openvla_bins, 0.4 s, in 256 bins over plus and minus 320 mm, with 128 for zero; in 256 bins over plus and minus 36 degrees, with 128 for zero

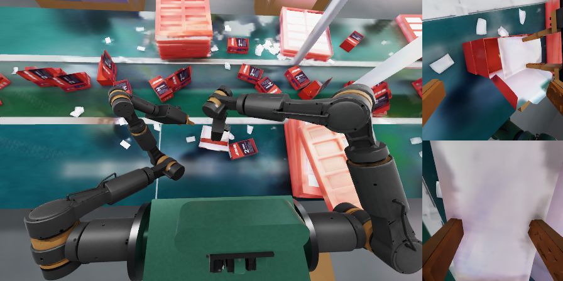R 24 -37 749, -6 40 92, -14 91 -40, 45. L -113 -75 689, 60 22 77, 78 7 -63, 72. Camera 857, 5 -31 -95

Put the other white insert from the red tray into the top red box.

127 129 130 128 128 129 0 128 128 128 128 128 128 255
